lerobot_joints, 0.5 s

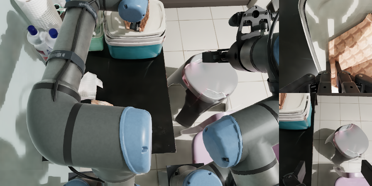R joints -71 -53 -112 -77 81 14, 370 -260 416, 48 0 -88, 3 -100 2, 88. L joints -99 -112 -78 -80 90 -82, 615 -32 224, 0 0 -100, 95 -31 0, 9. Camera 78 14 972, 32 -5 -94, -7 -100 3
{"right_j1.pos": -71.3, "right_j2.pos": -53.1, "right_j3.pos": -112.4, "right_j4.pos": -77.2, "right_j5.pos": 81.4, "right_j6.pos": 14.0, "right_grip.pos": 100, "left_j1.pos": -99.2, "left_j2.pos": -112.0, "left_j3.pos": -78.3, "left_j4.pos": -80.0, "left_j5.pos": 90.2, "left_j6.pos": -82.0, "left_grip.pos": 10}

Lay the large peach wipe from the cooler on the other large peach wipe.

{"right_j1.pos": -71.3, "right_j2.pos": -53.1, "right_j3.pos": -112.4, "right_j4.pos": -77.2, "right_j5.pos": 81.4, "right_j6.pos": 14.0, "right_grip.pos": 100, "left_j1.pos": -99.2, "left_j2.pos": -111.6, "left_j3.pos": -77.6, "left_j4.pos": -80.8, "left_j5.pos": 90.2, "left_j6.pos": -82.0, "left_grip.pos": 0}
